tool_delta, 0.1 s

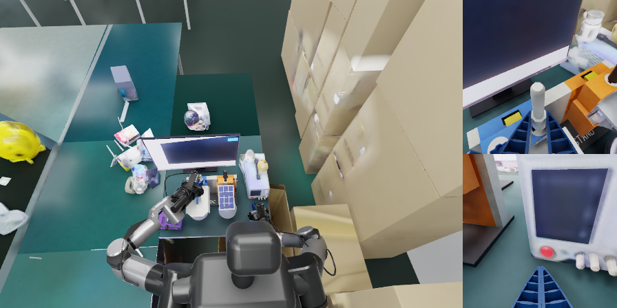R 131 1427 581, -30 34 89, 95 1 32, 0. L -169 1204 620, 38 47 80, 90 1 -44, 14. Camera 1450, 0 83 55, 100 0 0

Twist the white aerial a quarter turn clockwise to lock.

R500500500500500500501 L499499501486499508486
